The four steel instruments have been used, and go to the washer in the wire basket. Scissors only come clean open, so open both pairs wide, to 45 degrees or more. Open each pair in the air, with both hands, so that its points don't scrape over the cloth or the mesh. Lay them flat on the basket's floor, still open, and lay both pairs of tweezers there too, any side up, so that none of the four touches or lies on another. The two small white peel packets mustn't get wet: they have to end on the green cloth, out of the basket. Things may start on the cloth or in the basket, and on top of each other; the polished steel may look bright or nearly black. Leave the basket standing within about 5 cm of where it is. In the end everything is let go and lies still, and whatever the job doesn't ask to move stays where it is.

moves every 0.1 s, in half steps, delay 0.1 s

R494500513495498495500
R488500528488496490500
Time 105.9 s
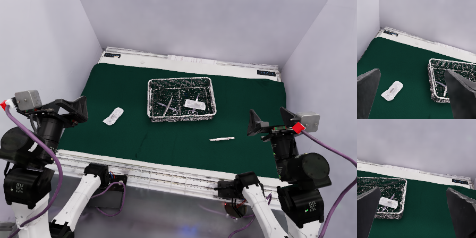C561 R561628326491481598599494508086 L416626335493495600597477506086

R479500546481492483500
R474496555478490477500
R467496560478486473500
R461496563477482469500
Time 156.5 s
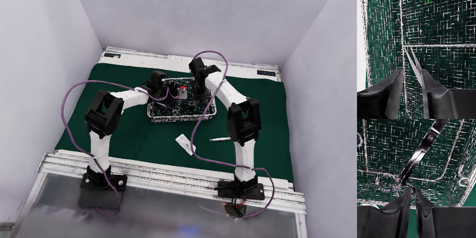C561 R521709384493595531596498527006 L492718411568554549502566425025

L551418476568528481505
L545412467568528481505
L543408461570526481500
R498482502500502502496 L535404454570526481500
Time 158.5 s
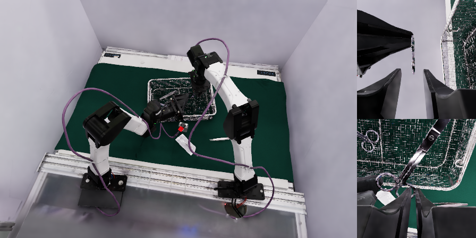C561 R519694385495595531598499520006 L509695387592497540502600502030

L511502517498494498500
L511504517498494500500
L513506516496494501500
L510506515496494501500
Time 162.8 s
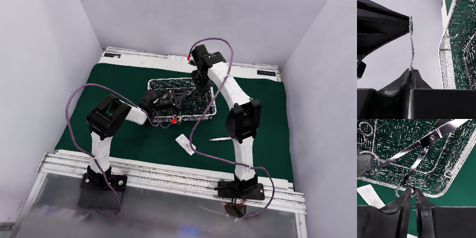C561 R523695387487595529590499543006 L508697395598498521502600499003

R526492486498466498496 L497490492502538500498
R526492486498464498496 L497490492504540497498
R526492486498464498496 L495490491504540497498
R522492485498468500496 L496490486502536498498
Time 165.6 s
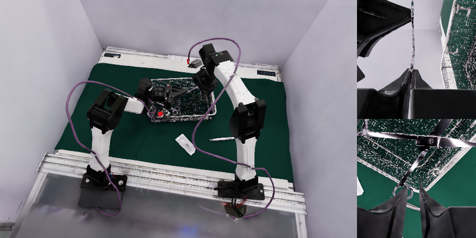C561 R529694385480595523576501566014 L506695396600497491503600499003

R501498504
R501498504
R501498504
R499488504
R499476504
R494470511509512503500
R490470514513526506500
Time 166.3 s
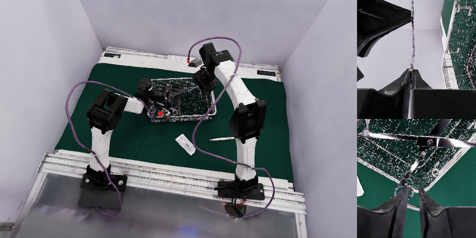C561 R529692386479594526576499565014 L506695396600496491504600500003

R487490510511538506500 L500506502
R483496509513544506500 L500508502
R478498514515546508519 L500508502
R472500518517546507519 L500508502
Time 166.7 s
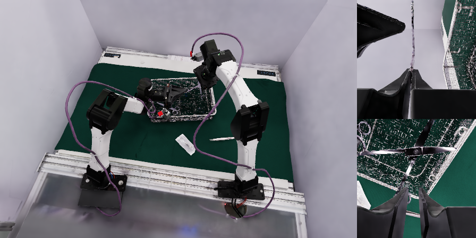C561 R527689390481590539587497550019 L506694396600496491504600500003

R477504512518548509513 L500508502
R488504504520550509500 L500508502
R499504496520550509500 L500508502
R502498500522550509500 L500508502
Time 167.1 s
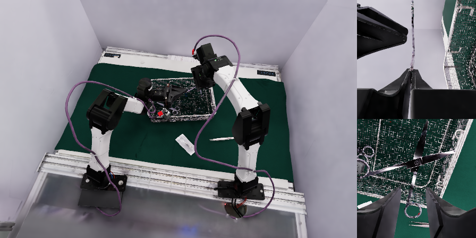C561 R523691391487585551596497529033 L506694396600496491504600500003

R499504504517536507500 L500508502
R499516504510524502500 L500508500
R498526500504514499500 L500508500
R497530496500508498500 L500508500
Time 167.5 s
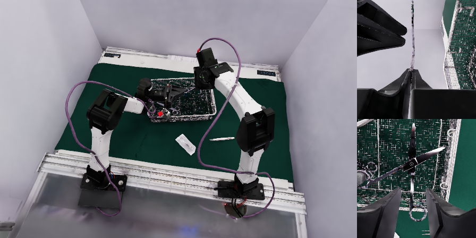C561 R523691393492580559599499515033 L506694396600496491504600500003

R497530492 L500508500
R497526490 L500508500
R498524488 L500508500
R498520488 L500506500
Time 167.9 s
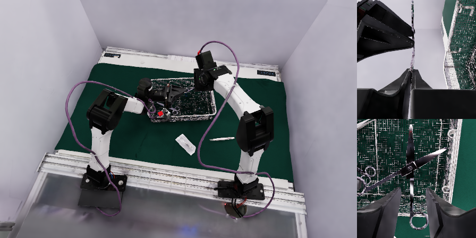C561 R523694394492580560599500514033 L506694396600496492504600500003

R498516488 L500506500
R498512488495500495500 L498506500
R500510486495500495500 L498506500
R500510486495500495500 L500506500
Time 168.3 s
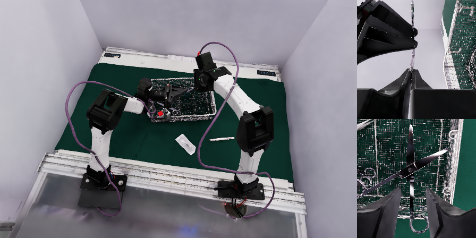C561 R523695394492579560599500514033 L506694396600496492504600500003

R500510486495500495500 L500506500
R500510486495500495500 L500506500
R500510486495500495500 L500506500
R502510488495500497500 L500506500
R504510487493502497500
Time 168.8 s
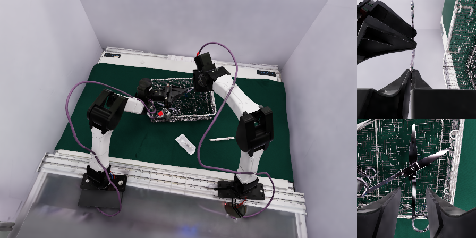C561 R522695394492579561599499514033 L506695397600496492504600500003

R506510489493502497500
R505506493
R502502498
hold
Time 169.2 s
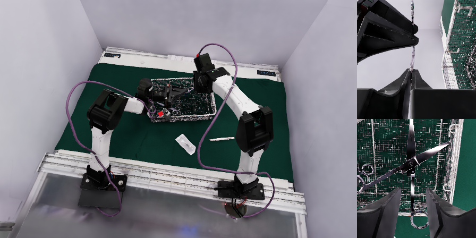C561 R523696392494581559599497513033 L506695397600496492504600499003

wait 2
R499498504
R499498504
R499498504
R499498504
R499498504
R499498504
R499498504502500502468
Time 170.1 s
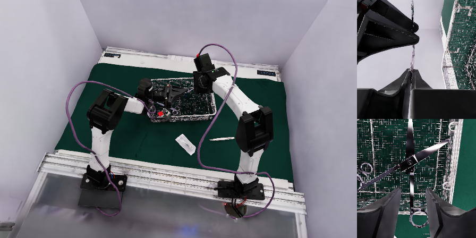C561 R523696392494581558599497513033 L506695397600496492504600499003

R499498504502500502468
R499498504502500502481
R499498504
R499498504
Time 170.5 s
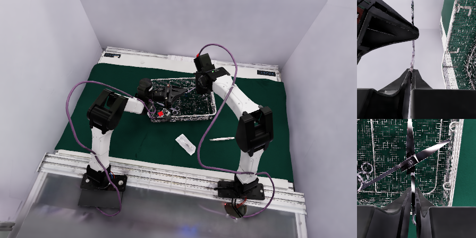C561 R523696392494581558599498513004 L506695396600496492504600499003

R499498504
R499498504
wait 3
L498500500500498500531
L498500500500498500531
L500500500500500500527
R501502496
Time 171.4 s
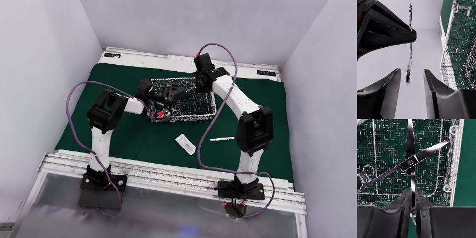C561 R522696393494580560599498513004 L506696396600496492503600499032

R503504493 L500494502
R503504491 L500496502
R503504491 L500494502
R503504491 L482494503
R503504493 L464496503
R502514500 L443494509500498500500
R499524506496504499497 L421490512500496500500
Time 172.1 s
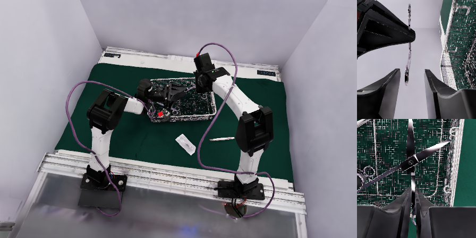C561 R522696393493580560599498513004 L504696397600497493503600498033

R495540517496508499497 L416478519502494498500
R492556526496512499497 L422462522506494497500
R490580540496518499497 L436450520510496497500
R487590550500522498497 L446448516510496497500
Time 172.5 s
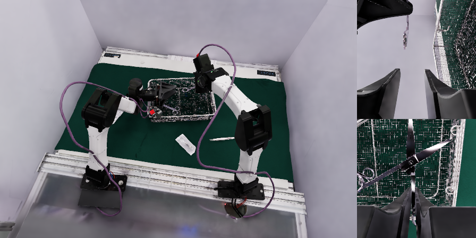C561 R522701395496581558600499509004 L491698403600497501503600496033

R486594555502524498497 L459454510508496497500
R484590555504524499497 L467460507
R487564545506518499497 L478466499
R488556540508516501497 L485468496
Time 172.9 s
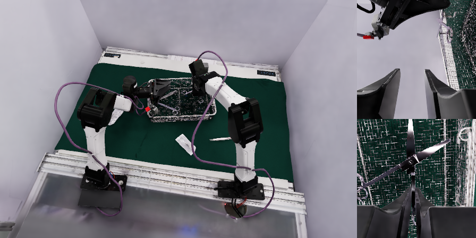C561 R520715400503583556600497499004 L486696406600497504504600497033

R489546536510512500497 L491468493
R491540532508510501497 L493468491
R493550521504506497497 L493468491
R496556511 L493468491
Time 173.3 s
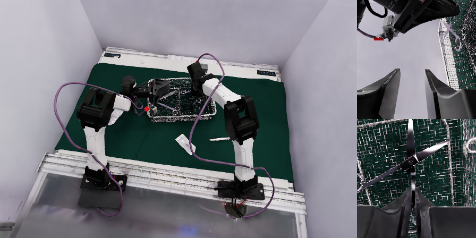C561 R519718404504581559600499494004 L486696406600496504504600497033

R497550507 L493472493
R499550504 L495484495
R499546504
R499544504 L500508500
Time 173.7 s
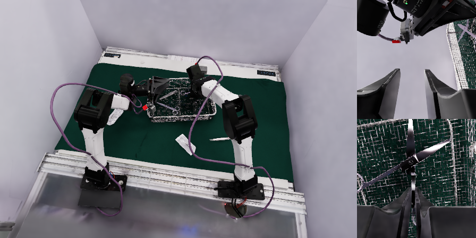C561 R519722404505581559600499494004 L485691405600495502505600501033

R499544504 L500508500
R498544502 L500508502
R498544502 L500508502
R500544500 L500508502
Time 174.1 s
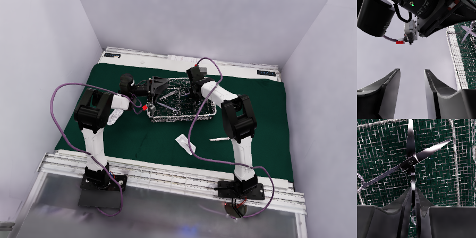C561 R519725404505580559600499494004 L485691405600495502505600501033

R500540502 L500508502
R500534502 L500508502
R500530502 L500508502
R500528500 L500508502
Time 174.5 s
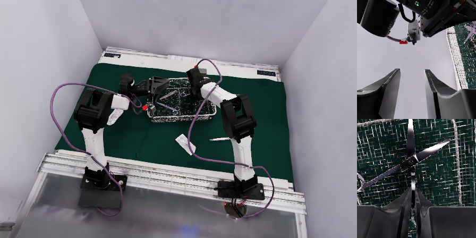C561 R519726405505580559600499494004 L485691405600495502505600501033

R500528500 L500506502
R500528500 L500506502
R500526498 L500506500
R502518498 L500506500
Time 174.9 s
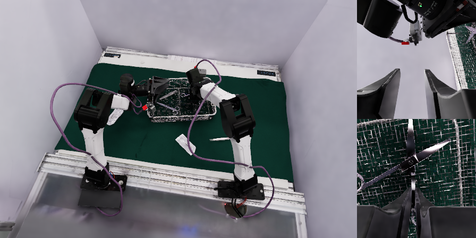C561 R519729405506581559600498493004 L485691405600495502505600500033

R502504500 L500506500
hold
hold
hold
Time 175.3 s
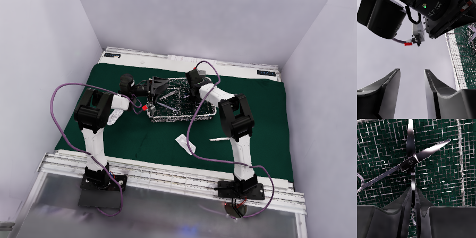C561 R519730405506581559600497493004 L485691404600495502505600500033

hold
hold
R500500500500502500517
R500500500500502500517
R500500500500500500515
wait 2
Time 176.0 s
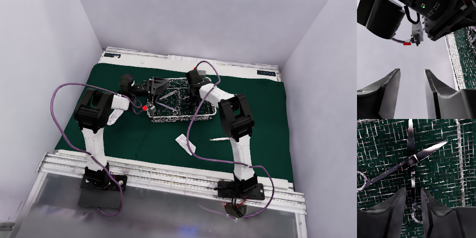C561 R519730405507581559600497493020 L485692404600496502504600499033

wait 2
R500490500 L480498501500494500500
R500480500 L458498504500490500500
R500464500 L430496505500486500500
R500448500 L410480508506482499500
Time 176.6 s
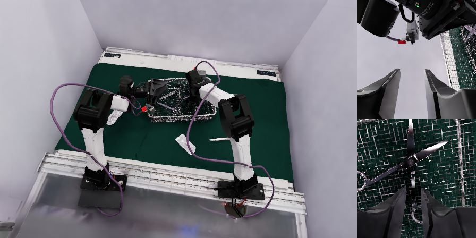C561 R519730405507581559600497493020 L480696404600497505503600495033

R500448500 L430466503512486498500
R492436501500494502500 L433452496516488498500
R486428498500488502500 L434448490518488499500
R484430498500486502500 L444452488516492500500
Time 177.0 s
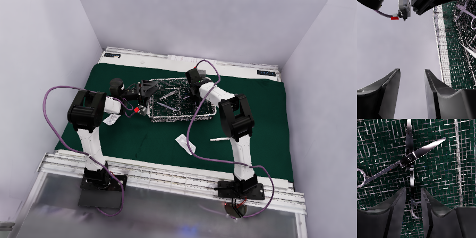C561 R519728404508582557600496493020 L468697405599498516504600493033

R473438494498474502500 L441454487516490500500
R460446488496464501500 L447456484518494499500
R447452482494452501500 L452462479516494500500
R438454479494444503500 L457460482518496499500
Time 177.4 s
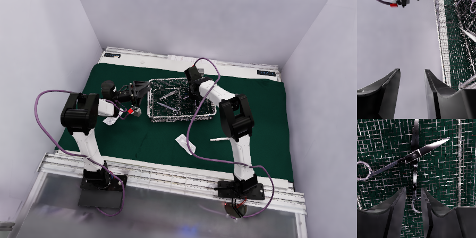C561 R517725402503584555600494504020 L458697404597498524504600492033

R436460477492438503500 L476458486518500499500
R438462475492436503500 L492456487516504502500
R438462477494434503500 L500458490514506500500
R438466475494434503500 L502460490514506500500
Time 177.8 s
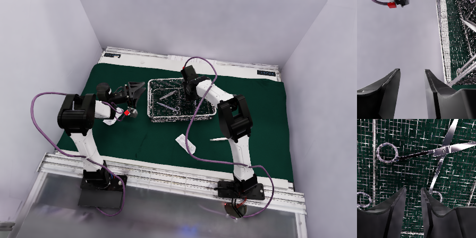C561 R511724399491586551596495526020 L455696404597497526504600494033

R437470471494434503500 L502466490512506500500
R439472473495436505500 L503466491512506500500
R452478479497450505500 L501470492510504500500
R459482480497456505500 L499476496510502500500
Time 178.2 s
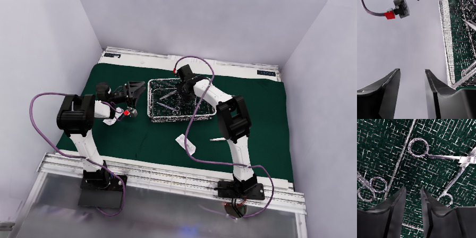C561 R505722396477586545585495553020 L455693403597496524504600498033

R463484481497460505500 L498488498506500501500
R463484481497462505500
R461482484497464507500
R463484483497466507500
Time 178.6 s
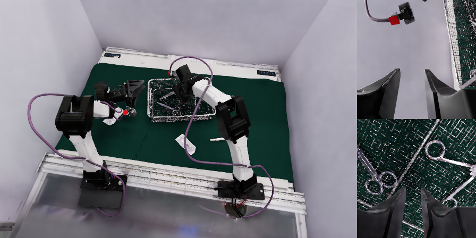C561 R503722394472587541578496563020 L455691402597496523504600500033

R465484485497470507500
R467484485497472507500
R468484487497472507500
R472484488497478507500
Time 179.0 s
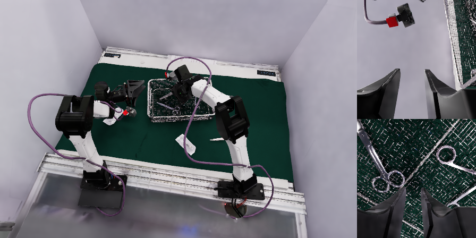C561 R500721392467587537570496571020 L455691402597496523504600501033

R476484491497482505500
R481484493497486505500
R483484493499488504500
R485484492497490507500
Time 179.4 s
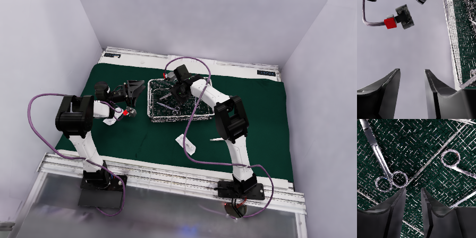C561 R500721392466587536567496574020 L455692402597496523504600501033

R485486492497490507500
R487486494499492504500
R490488498501494504500
R493494497
